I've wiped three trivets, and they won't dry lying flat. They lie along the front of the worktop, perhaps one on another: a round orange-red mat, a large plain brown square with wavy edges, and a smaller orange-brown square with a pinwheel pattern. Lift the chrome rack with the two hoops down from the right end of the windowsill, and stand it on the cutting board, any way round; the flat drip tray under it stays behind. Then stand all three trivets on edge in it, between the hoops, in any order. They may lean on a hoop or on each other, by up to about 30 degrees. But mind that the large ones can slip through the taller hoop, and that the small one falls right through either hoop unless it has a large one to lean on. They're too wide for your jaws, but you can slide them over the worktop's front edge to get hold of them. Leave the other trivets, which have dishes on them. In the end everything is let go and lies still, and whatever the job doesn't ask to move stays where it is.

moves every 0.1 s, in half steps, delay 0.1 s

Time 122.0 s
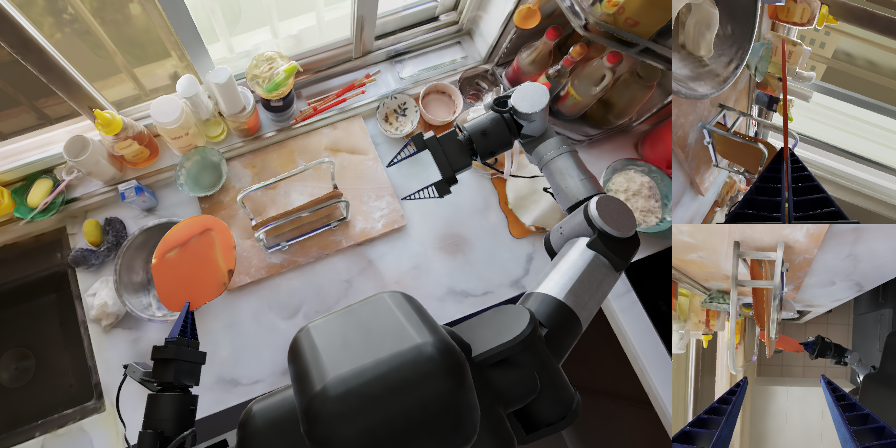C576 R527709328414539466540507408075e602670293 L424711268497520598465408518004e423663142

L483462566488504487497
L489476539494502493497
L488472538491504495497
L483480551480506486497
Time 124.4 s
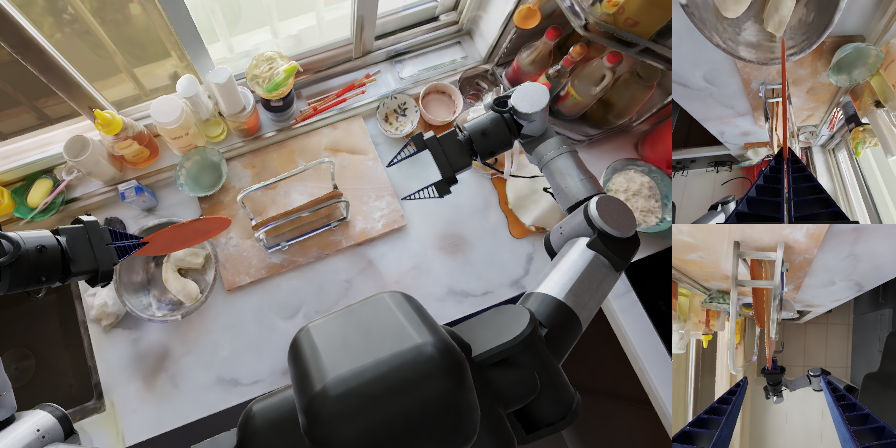C576 R527709328414539466540507408075e602670293 L409693293550581529461491592004e390654213

hold
L529500509499500504497
L557498520497498507497
L563496520497502507497
L561498519497502507497
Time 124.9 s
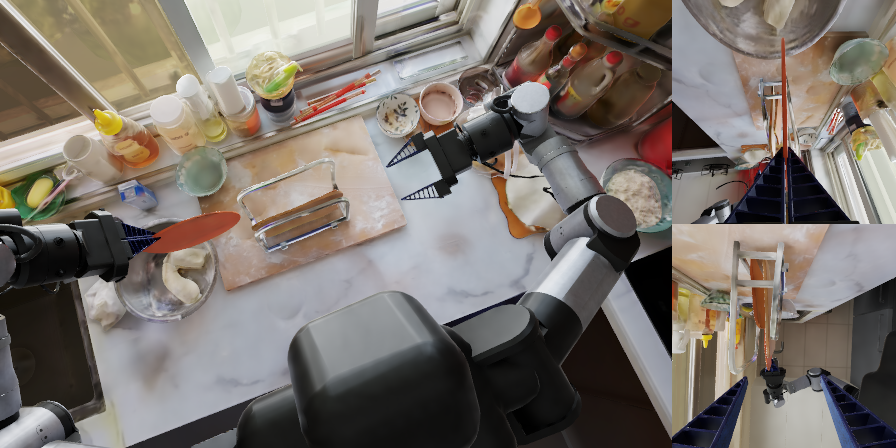C576 R527709328414539466540507408075e602670293 L416693296547583529459492591004e390654214

L563498524499500508497
L558496522499502508497
L556498521497502507497
L563498526496502509497
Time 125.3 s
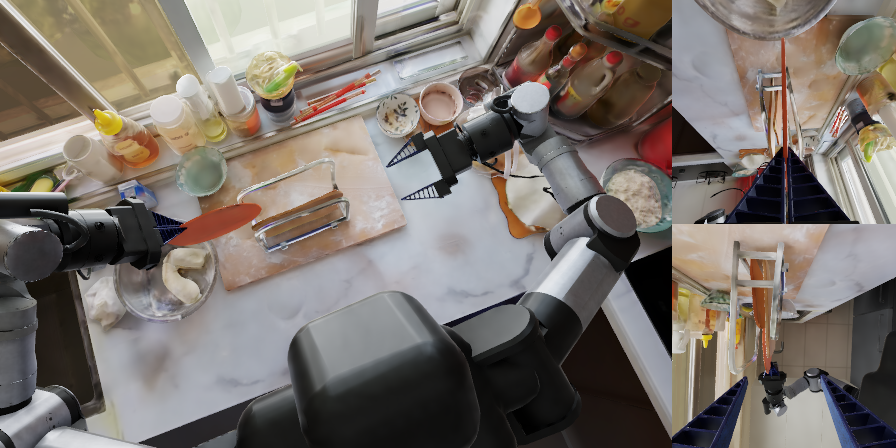C576 R527709328414539466540507408075e602670293 L428693301542586527459492591004e392654220

L556498521497502507497
L557496520497502507497e514486537
L560498521496500509497e520484544
L559498520499502508497
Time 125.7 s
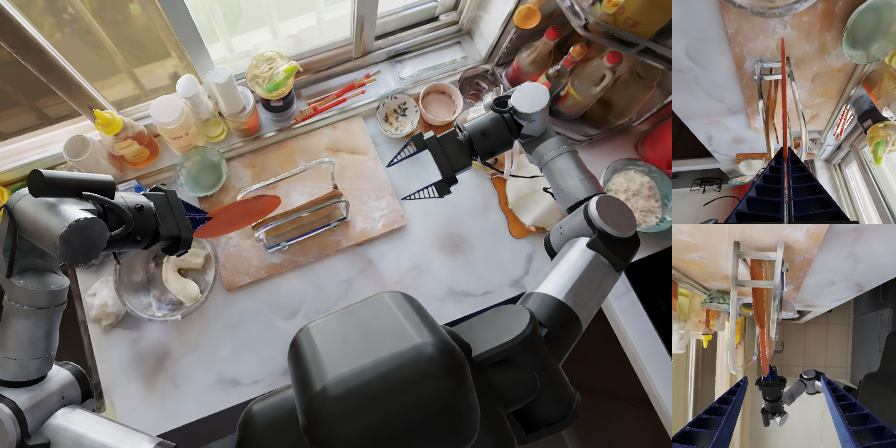C576 R527709328414539466540507408075e602670293 L440692306537589525459492591004e395653229

L557504520499502508497
L560510523496500509497
L555510519497502507497
L552518520497502507497
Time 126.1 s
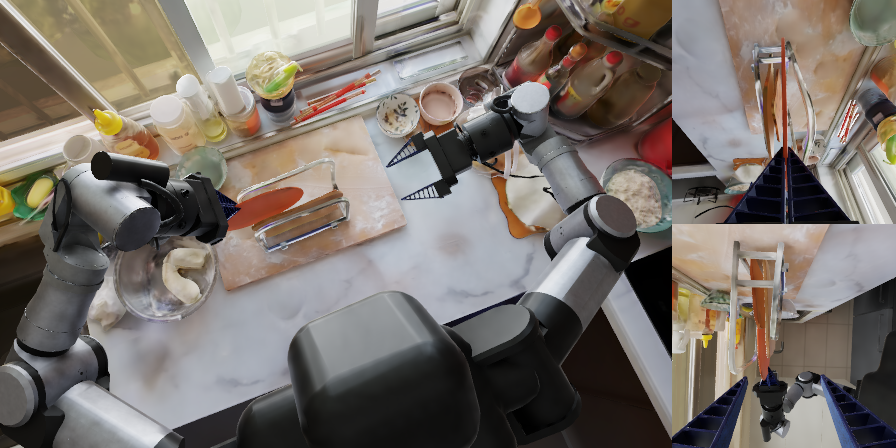C576 R527709328414539466540507408075e602670293 L452693310532592523460491591004e400652238

L553526523496500509497
L544520515498500506497
L529520513499500504497
L528526515498500506497
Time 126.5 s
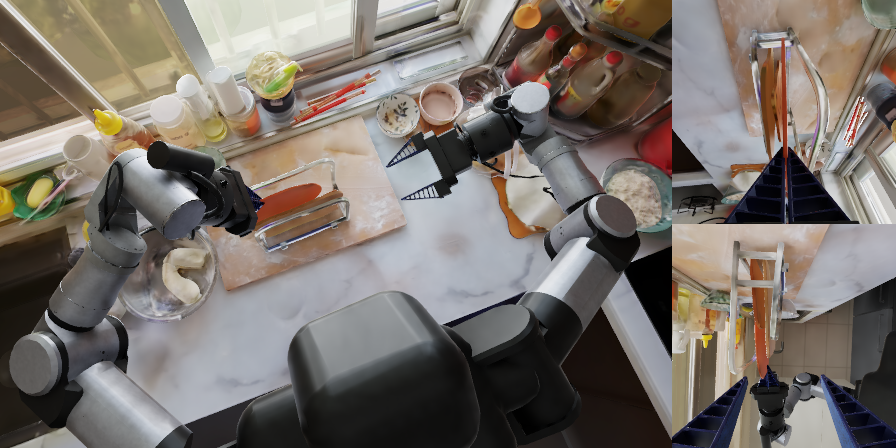C576 R527709328414539466540507408075e602670293 L461698314527594521460491591004e406652246

L533530515
L528530515
L514520508
L509520504
